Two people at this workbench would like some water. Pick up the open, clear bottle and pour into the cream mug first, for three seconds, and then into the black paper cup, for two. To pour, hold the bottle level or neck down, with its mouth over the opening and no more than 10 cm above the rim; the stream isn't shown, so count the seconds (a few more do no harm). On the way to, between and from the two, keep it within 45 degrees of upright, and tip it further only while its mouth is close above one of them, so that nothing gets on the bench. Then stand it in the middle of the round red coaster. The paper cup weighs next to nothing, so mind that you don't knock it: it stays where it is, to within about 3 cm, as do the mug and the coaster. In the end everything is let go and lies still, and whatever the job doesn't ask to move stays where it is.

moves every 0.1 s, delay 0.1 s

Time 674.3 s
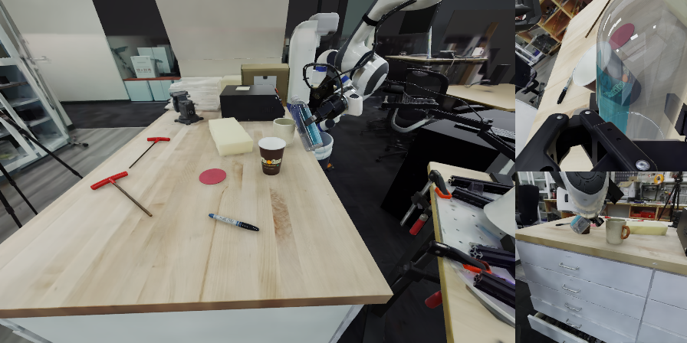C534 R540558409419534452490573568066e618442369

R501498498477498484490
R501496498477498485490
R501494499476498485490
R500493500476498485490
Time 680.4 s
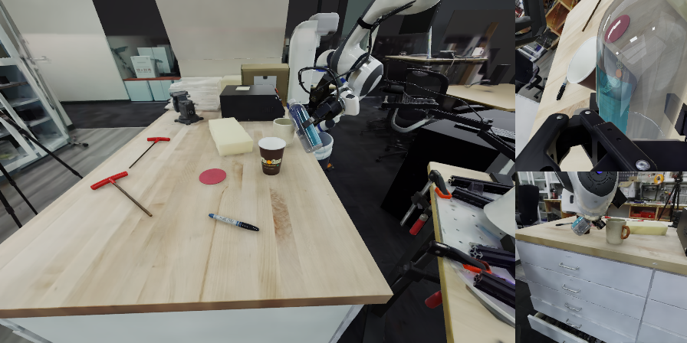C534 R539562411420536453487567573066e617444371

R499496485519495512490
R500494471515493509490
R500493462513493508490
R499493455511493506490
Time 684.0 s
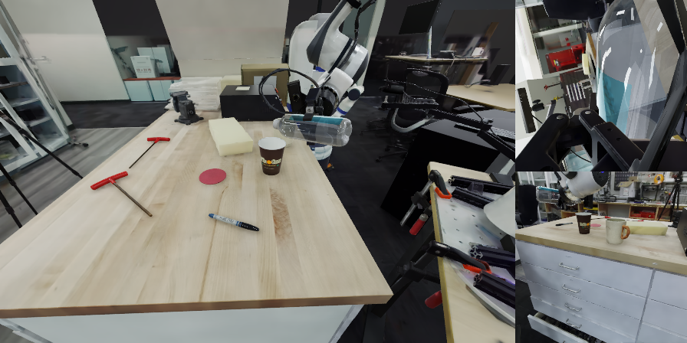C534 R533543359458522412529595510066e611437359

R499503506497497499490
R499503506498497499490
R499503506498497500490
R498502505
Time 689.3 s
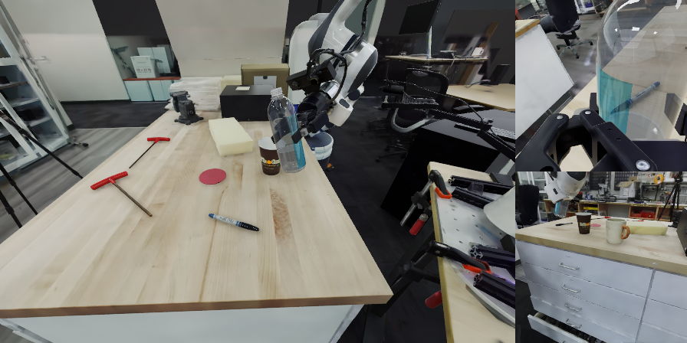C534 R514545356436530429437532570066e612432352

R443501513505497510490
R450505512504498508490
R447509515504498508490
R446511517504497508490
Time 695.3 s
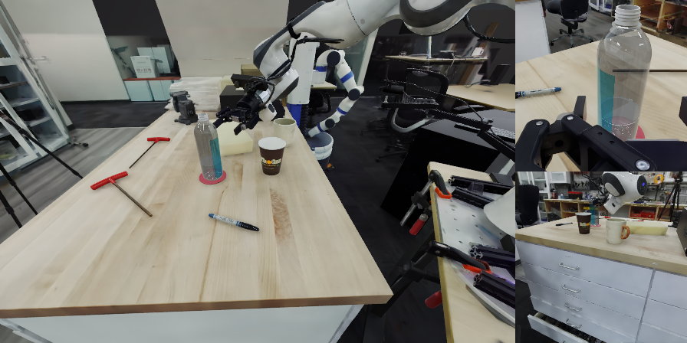C534 R473553390445527421418500558088e591479373

hold
hold
hold
hold
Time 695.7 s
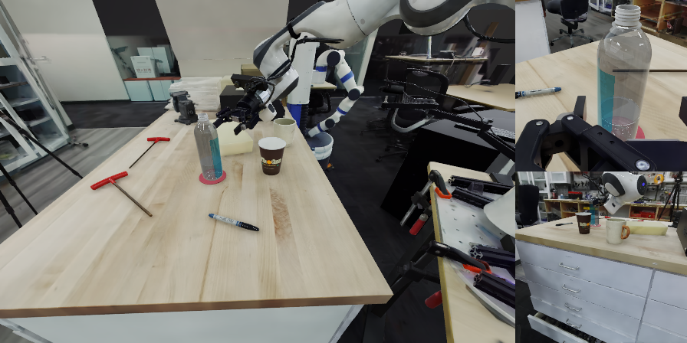C534 R473553390445527421418500558088e591479373

hold
hold
hold
hold
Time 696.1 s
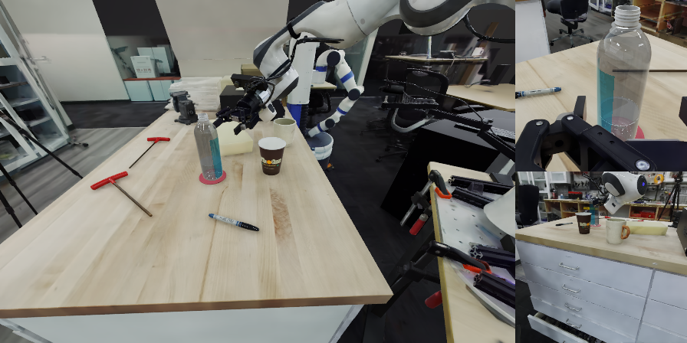C534 R473553390445527421418500558088e591479373

done
